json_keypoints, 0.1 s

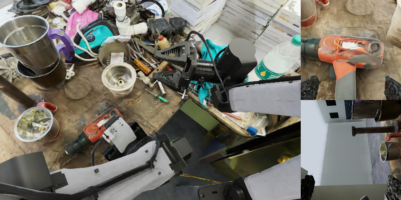R 344 -49 264, 25 97 0, -5 1 -100, 84. L 208 86 129, 64 49 -59, 63 -78 3, 71. Camera 73 25 633, 43 -10 -90, -14 -99 4
{"right": {"points": [314.4, -165.5, 264.7, 346.5, -49.6, 316.3, 341.1, -48.6, 212.3]}, "left": {"points": [131.4, 26.8, 200.4, 236.5, 50.1, 130.5, 179.5, 121.3, 128.0]}}

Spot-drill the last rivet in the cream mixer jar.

{"right": {"points": [314.6, -165.5, 264.8, 346.5, -49.6, 316.4, 341.1, -48.6, 212.3]}, "left": {"points": [128.0, 29.9, 206.2, 232.3, 55.5, 135.8, 175.0, 127.1, 136.6]}}
